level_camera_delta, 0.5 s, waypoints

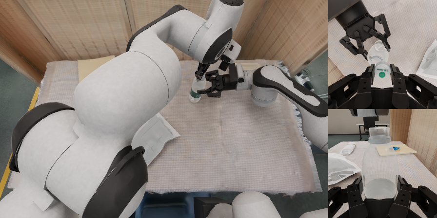R 159 741 432, -97 26 2, 2 0 100, 56. L 145 620 420, -3 100 2, -51 1 -86, 28. Camera 873, -1 92 39, 100 2 0

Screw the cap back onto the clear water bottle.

R500500500500500500460 L508504514496503498472
